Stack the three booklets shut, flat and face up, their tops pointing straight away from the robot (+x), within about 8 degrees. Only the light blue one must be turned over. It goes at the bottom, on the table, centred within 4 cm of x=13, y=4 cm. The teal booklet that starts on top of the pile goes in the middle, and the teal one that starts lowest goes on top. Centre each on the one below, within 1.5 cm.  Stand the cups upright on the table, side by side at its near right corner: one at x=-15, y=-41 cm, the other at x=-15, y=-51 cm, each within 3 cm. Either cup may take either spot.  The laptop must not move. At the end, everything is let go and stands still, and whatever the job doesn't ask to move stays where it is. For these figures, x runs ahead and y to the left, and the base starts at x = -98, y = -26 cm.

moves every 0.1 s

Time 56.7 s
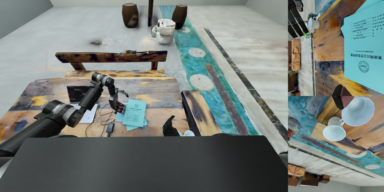C557 R563698282489597522546486588117e585617166 L457695368540556572492423564117e397625300 E500558

R503501508501505504500e499506505
R506501516502510507500e498512511
R507500523503515510500e497518517
R508501529504519514500e496522522
R508501534504522517500e495525528
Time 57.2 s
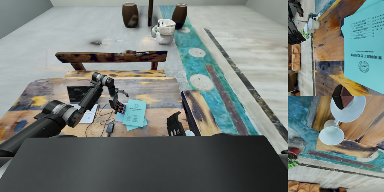C557 R567699293477592531570493571117e584625175 L457695368540556572492423564117e397625300 E500558

R506501536504524520500e494526533
R502502538505525523500e493526537
R498502539504526524500e493526542
R491501539503527526500e493525547
R484499540502526528500e492523550
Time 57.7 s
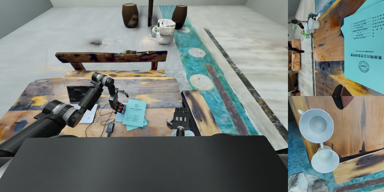C557 R565700312459573554591530528117e580638197 L457695368540556572492423564117e397625300 E500558

R477496540501525530500e492520553
R471492537500524530500e493516553
R465488536499522529500e492512555
R460484533498519528500e492508554
R458481528496517526500e492504552
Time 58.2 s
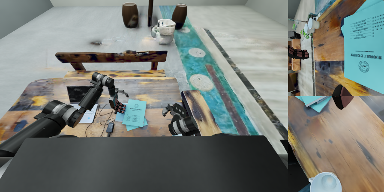C557 R547695330452549572564576491117e577645225 L457695368540556572492423564117e397625300 E500558

R457477523495514524500e492501550
R458473519494511522500e494498546
R462473514494510519500e494496542
R465473510494508516500e494494536
R470475506494505513500e495494532
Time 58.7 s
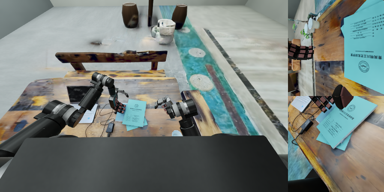C557 R526682337450540577527592470117e573643247 L457695368540556572492423564117e397625300 E500558

R476479504495503510500e497494525
R484485503497502507500e497496517
R491491502499501503500e499498510
R497497500e499499504
hold
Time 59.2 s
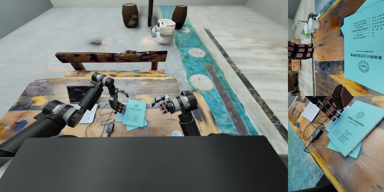C557 R520676338449538577519592466117e573641255 L457695368540556572492423564117e397625300 E500558

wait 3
R498502502499501501500e499499502
R492505506498502503500e499498508
R485509510497503505500e500496515
R481512514495504507500e500494521
R479514518493506508500e500491527
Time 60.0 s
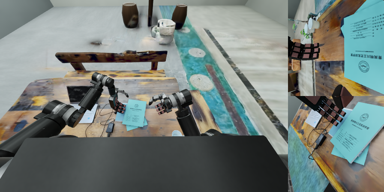C557 R513681343450539578507591459117e573639262 L457695368540556572492423564117e397625300 E500558

R478515520492508509500e500489531
R479515521491510509500e500487532
R483515522490513509500e499484533
R486513522489514509500e500483532
R489511520489515508500e500482531
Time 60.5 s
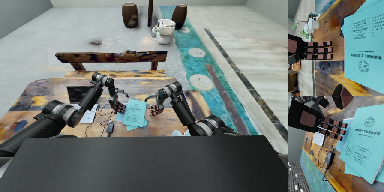C557 R503688354460545580482582445117e573632277 L457695368540556572492423564117e397625300 E500558

R493509520489516507500e500481529
R497507517490514506500e500483524
R499504514492512505500e500486519
R500503510494509503500e500489514
R500502506496506501500e499493509
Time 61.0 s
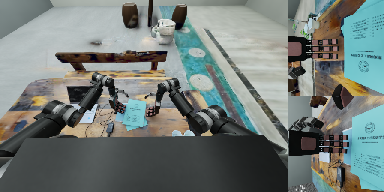C557 R501692362477556580458568440117e573624289 L457695368540556572492423564117e397625300 E500558

R500500502e499497503
hold
hold
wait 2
R500505500 L500503500
R500508500 L500505500
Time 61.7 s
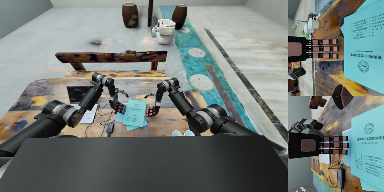C557 R501693363478556580457568440117e572623290 L457696368540556572492423564117e397626300 E500558

R500508499 L500505499
R499508499 L499504499
R499508500 L499504500
R500507500 L500504500
R500506500 L500504499
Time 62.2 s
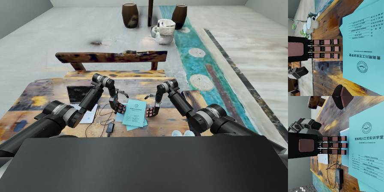C557 R501696363478556580457568440117e572623290 L457698368540556572492423564117e397626300 E500558

R500505499 L500503499
R500504499 L500503500
R500504500 L500503500
R499504500 L500502500
R499504500 L500502500
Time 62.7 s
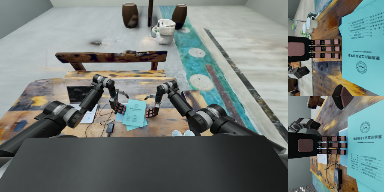C557 R501699362478556580457568440117e572623290 L457699368540556572492423564117e397626299 E500558

R500503500 L499502500
R500503500 L499502499
R500503500
R500502499 L500502500
R500502499
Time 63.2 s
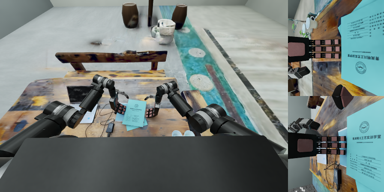C557 R501700362478556580457568440117e572623290 L456700368540556572492423564117e397626299 E500558

R500503500500500499500
R500503500 L500502500
R499502500 L500502500
R500503500
R500503500e504501503 L500502500
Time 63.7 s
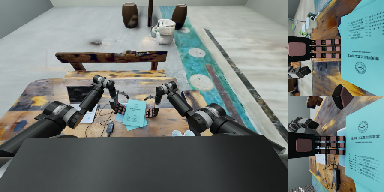C557 R501701362478556580458568440117e571622290 L456700368540556572492423564117e397626299 E500558

R500503500 L500502500
R501502501 L500501500
hold
hold
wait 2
R500495500 L500499499499501500500
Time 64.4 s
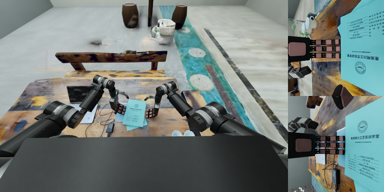C557 R501701362478556580458568440117e572622291 L456701368540556572492424564117e398626299 E500558

R501490500500501499500 L500497499
R501494500 L506498499
L512500499
L514500498
L509500499
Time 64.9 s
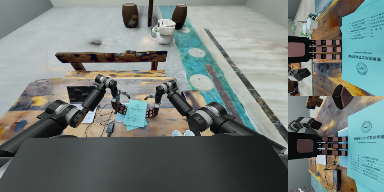C557 R501699362479557580458568440117e572622291 L461700367541557572492424565117e400625300 E500558

R499500500 L501502500
R498500500 L498503500
R492500501 L499502500
R487500502 L500502500
R486499502
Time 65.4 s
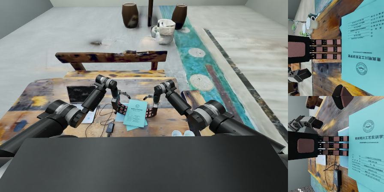C557 R498700363480557580458569440117e569619292 L460701367541557572493424564117e401625300 E500558

R486499502
R485499502 L500501500
R491499501
R496499500
R498497500 L506498499
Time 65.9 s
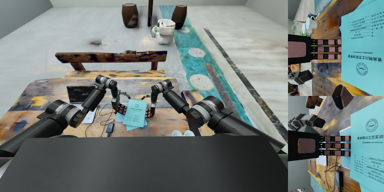C557 R493699364480557580458569440117e565614294 L461701367540557572493424564118e401625300 E500558

R499495500 L512497498
R499496500 L512496498
R498493500 L507493498
R498489500 L503489499
R507484501 L510484501
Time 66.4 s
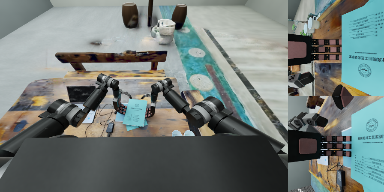C557 R493696363480557580458569440117e566615294 L464698366540557572493424565118e403624300 E500558

R516479501 L518479502
R519479502 L520478501
R519480502 L521478501
R511488501 L513487501
R502498501 L504497500
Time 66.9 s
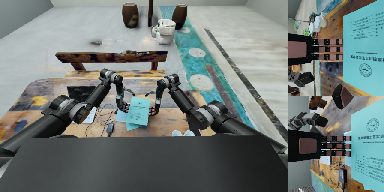C557 R502686364480557580458569440117e573621293 L473688367540557572493424564118e409619303 E500558

L501500500
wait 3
B501496500
B502491500
B502486500
B503481500
B503479500
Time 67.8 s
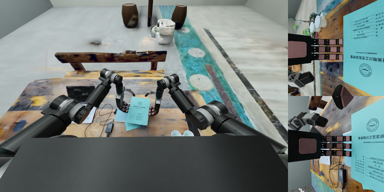C557 R502686364480557580458569440117e573621293 L473688367540557572493424564118e409619303 E500558

B504478500
B504478500
B504478500
B504477500
B504477500
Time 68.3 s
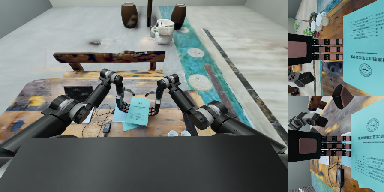C557 R502686364480557580458569440117e573621293 L473688367540557572493424564118e409619303 E500558

B505477500
B505477500
B505478500
B505478500
B504478500
